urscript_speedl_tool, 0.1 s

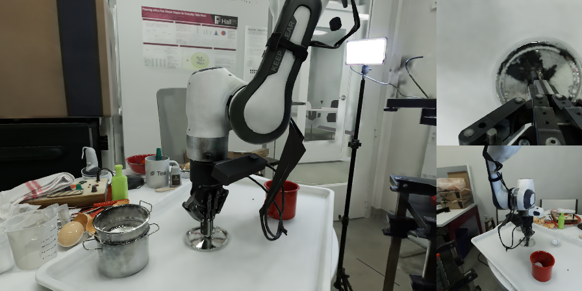R -22 299 536, 0 100 0, -65 0 -76, 3. Camera 323, 0 20 98, 100 -1 0

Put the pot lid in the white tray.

speedl(in_tool([-0.003, 0.001, 0.001, 0.00, 0.00, 0.00]), a=5)
rq_move(255)
